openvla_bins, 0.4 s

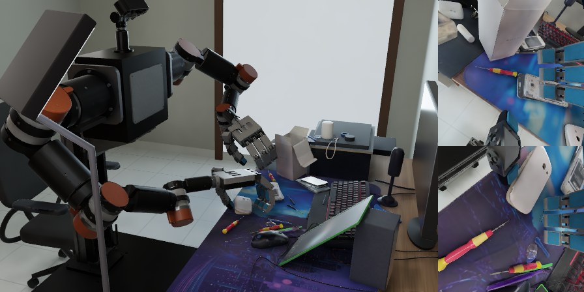R 81 209 1549, 10 96 28, -98 5 18, 67, tips -99 -55 142, -117 -137 144, -90 -154 141, -63 -171 138. L 130 67 1751, 37 76 53, 76 8 -65, 58, tips -101 59 139, -109 131 141, -82 147 140, -51 156 134. Camera 754, 0 -94 -34

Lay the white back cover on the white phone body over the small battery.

128 130 124 135 123 127 124 128 128 128 128 128 128 128 127 128 128 128 128 128 128 128 128 128 128 102 128 128 128 128 128 128 128 128 128 128 128 128
